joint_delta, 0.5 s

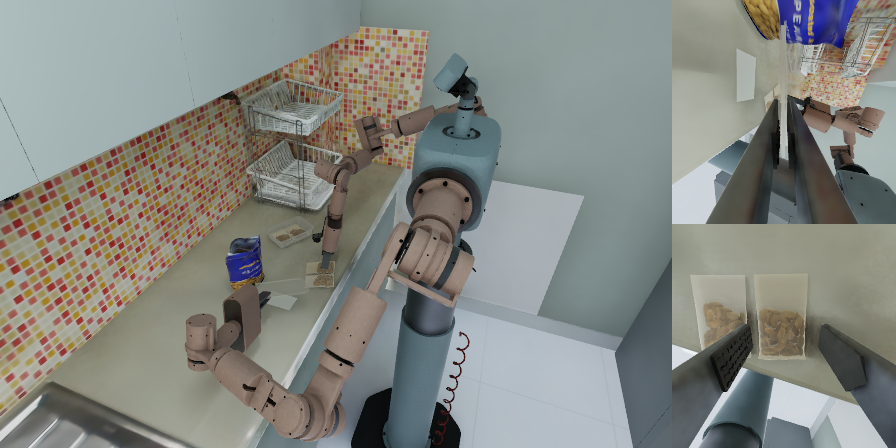R joints -24 99 11 -74 54 90 58, 382 -18 44, 17 8 -98, 36 -93 -1, 65. L joints -107 -42 122 -88 -123 62 -6, 431 295 129, 11 -94 -33, 15 -31 94, 5. Camera -70 995 951, 31 -76 -56, -93 -38 0

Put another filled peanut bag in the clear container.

R490503492505491491499501 L500500500500500500500495
